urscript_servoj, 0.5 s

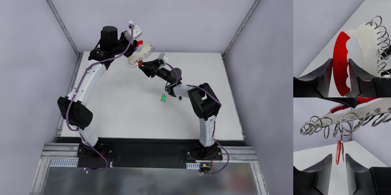R joints 28 119 69 75 -37 16, 430 50 248, 36 87 33, 93 -38 0, 26. L joints -21 101 107 -26 19 25, 478 92 347, 73 -60 -33, -69 -66 -31, 29. Camera -165 4 955, 48 2 -88, 2 -100 -1
servoj([0.4880, 2.0728, 1.1959, 1.3069, -0.6394, 0.2747]) # right
rq_move(179) # right
servoj([-0.3582, 1.7671, 1.8762, -0.4541, 0.3338, 0.4431]) # left
rq_move(171) # left

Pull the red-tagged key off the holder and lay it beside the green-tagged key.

servoj([0.4913, 2.0942, 1.2025, 1.2985, -0.6283, 0.2689]) # right
rq_move(255) # right
servoj([-0.3590, 1.7656, 1.8713, -0.4488, 0.3310, 0.4400]) # left
rq_move(255) # left
